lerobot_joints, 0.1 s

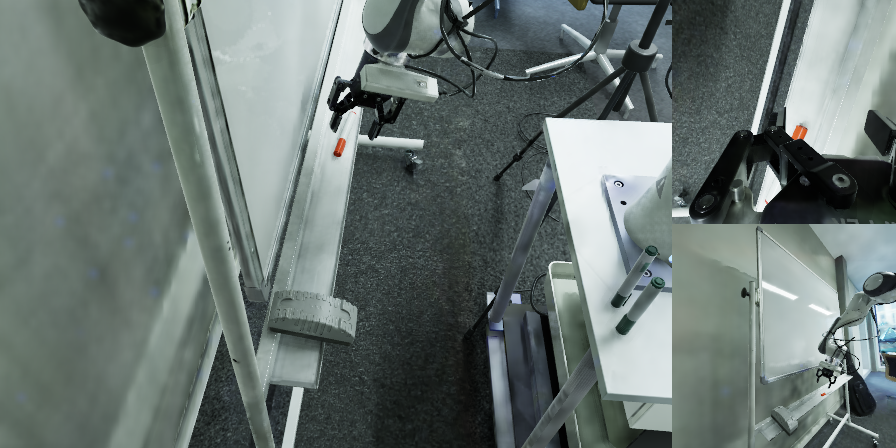R joints -32 25 14 -129 42 162 16, 557 -167 113, 31 20 -93, 91 21 35, 74. Camera 513 692 846, 6 -65 -76, -100 -9 0
{"j1.pos": -31.7, "j2.pos": 25.1, "j3.pos": 13.7, "j4.pos": -129.1, "j5.pos": 42.1, "j6.pos": 162.4, "j7.pos": 16.5, "grip.pos": 85}

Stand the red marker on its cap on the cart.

{"j1.pos": -30.4, "j2.pos": 27.5, "j3.pos": 8.6, "j4.pos": -124.9, "j5.pos": 38.9, "j6.pos": 158.4, "j7.pos": 23.8, "grip.pos": 85}
